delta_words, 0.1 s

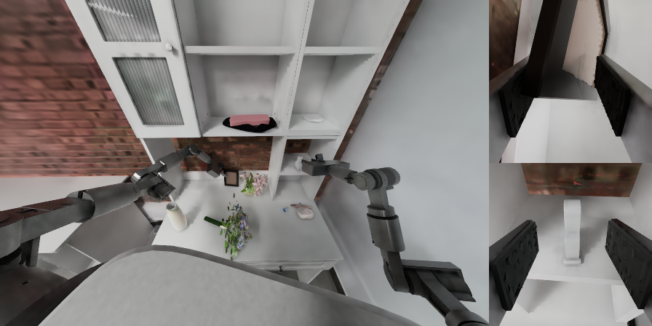R 343 436 593, -10 42 90, 99 0 11, 47. L -142 682 780, 51 82 25, 9 24 -97, 39. Base. Head 14 37. Camera 803, 0 60 80, 100 0 0

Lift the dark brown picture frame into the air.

R right 0 close 1 L right 5 up 3 tipaway 0 close 13 B500500500
